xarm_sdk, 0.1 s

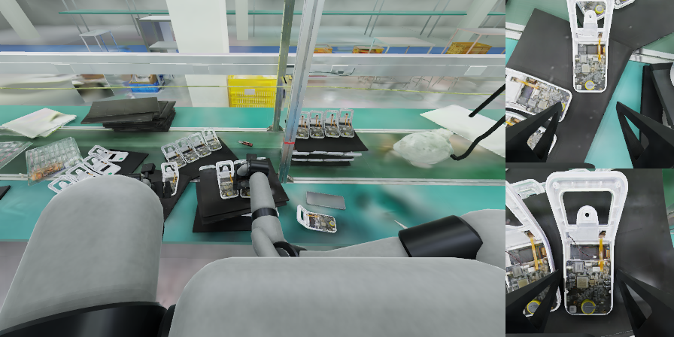R 549 71 99, 46 9 -88, 2 -100 -9, 89. L 521 450 78, 52 1 -86, 14 -99 7, 88. Base. Camera 65 57 702, 70 0 -72, 0 -100 0
right.set_servo_cartesian([549.2, 70.7, 98.7, -174.3, -27.4, -1.2])
right.set_gripper_position(838)
left.set_servo_cartesian([520.7, 450.4, 77.8, 175.1, -30.8, 10.4])
left.set_gripper_position(831)
base.move(0.0, 0.0, 0.0)

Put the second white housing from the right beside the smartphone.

right.set_servo_cartesian([549.2, 70.7, 98.7, -174.3, -27.5, -1.2])
right.set_gripper_position(592)
left.set_gripper_position(846)
base.move(0.1, -0.2, 0.0)
